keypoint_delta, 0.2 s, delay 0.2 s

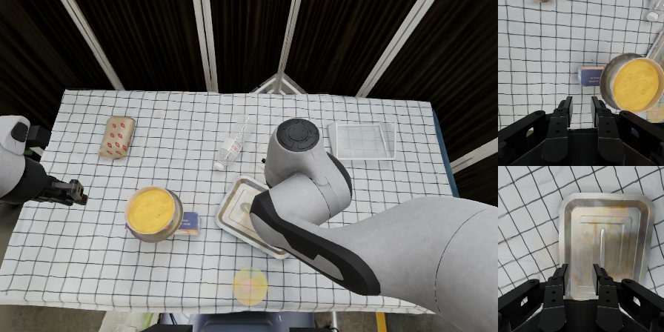R 103 712 221, 3 100 1, -44 2 -90, 30. L -336 550 152, 16 99 3, 99 -16 0, 24. Camera 843, 4 92 39, 100 -4 0

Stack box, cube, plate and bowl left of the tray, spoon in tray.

R501495507495500501493498492 L496503505501500493491500494
